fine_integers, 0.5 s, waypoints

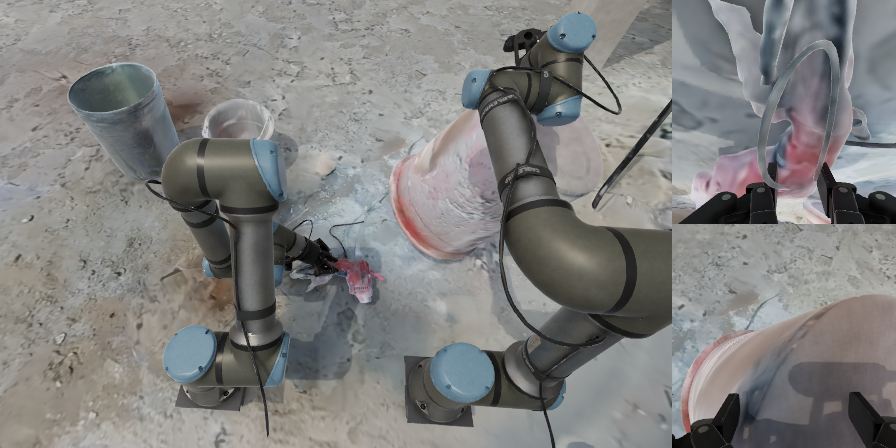R 667 -435 596, 55 -3 -84, 19 -97 16, 88. L 393 1 97, 7 -65 -75, 99 13 -1, 35. Camera -194 -18 1195, 57 2 -82, 6 -100 2
66744,-43517,59565,28928,3484,8581,8760,39274,90,9713,16709,19064,-6411,3495

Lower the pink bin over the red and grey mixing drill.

66215,-44750,59165,29696,1746,8645,8760,39329,123,9684,16727,19092,-6407,0
